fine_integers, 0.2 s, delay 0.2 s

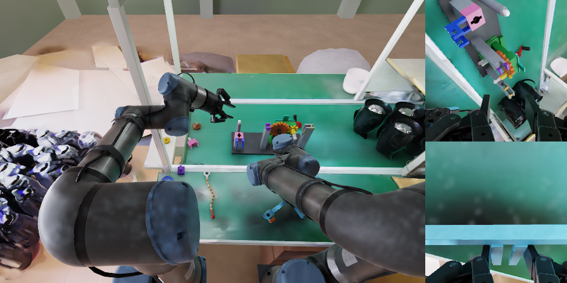R 312 -337 56, -36 -32 -88, 58 -81 6, 37. L 572 -53 332, 32 -69 -65, 78 -20 59, 40. Camera -85 -1 914, 65 2 -76, 3 -100 -1
31170,-33668,5569,27291,8540,-6661,3700,57217,-5310,33166,19425,12014,-1274,4019

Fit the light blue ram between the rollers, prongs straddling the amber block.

33226,-31766,7119,29283,6273,-4241,4,57226,-5303,33184,19425,12009,-1278,4014
